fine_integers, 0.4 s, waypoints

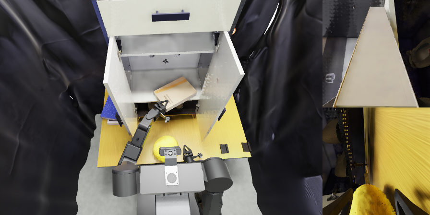R 281 -146 59, 95 19 -23, -23 -5 -97, 55. L 516 -16 367, 69 -72 -3, -3 2 -100, 43. Camera -107 35 1449, 48 -1 -88, -5 -100 -2
28126,-14565,5924,-14819,12164,-9636,5549,51552,-1587,36672,-7374,18060,-17537,4264

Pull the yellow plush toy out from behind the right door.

28205,-14382,6223,-14789,12119,-9627,5608,53808,-1801,35214,-7307,17935,-17530,0
